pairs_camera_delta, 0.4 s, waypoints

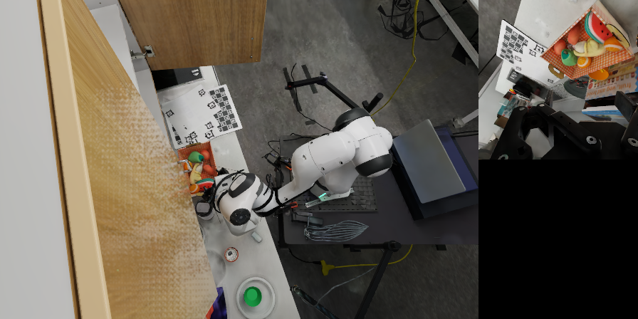R -121 85 1222, -37 -30 88, -58 81 3, 87. Camera 1474, 0 -33 -94

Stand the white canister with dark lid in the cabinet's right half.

position x=-38 y=+139 z=+40 rotation rx=+4.1 ry=-4.7 rz=+24.5 grip=+1
